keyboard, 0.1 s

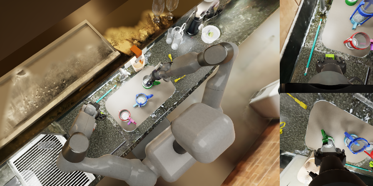R 63 1186 463, -32 94 16, -40 2 -92, 76. L -286 1225 197, 9 98 15, 86 0 -52, 48. Camera 1272, 0 96 29, 100 0 0

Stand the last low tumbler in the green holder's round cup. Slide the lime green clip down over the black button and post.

R> f2 x41 L> x44
